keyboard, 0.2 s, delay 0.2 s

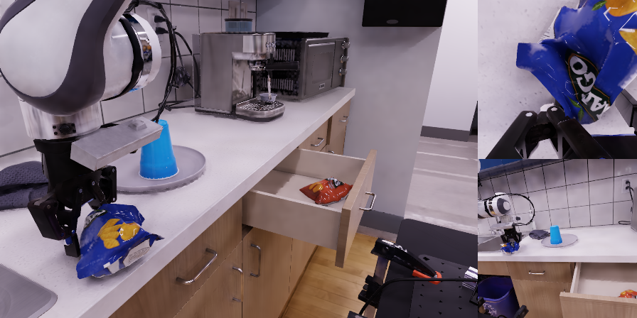R -226 297 430, 2 100 -1, -32 0 -95, 57. Camera 317, 0 36 93, 100 0 0

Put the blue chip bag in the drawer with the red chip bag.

> s1
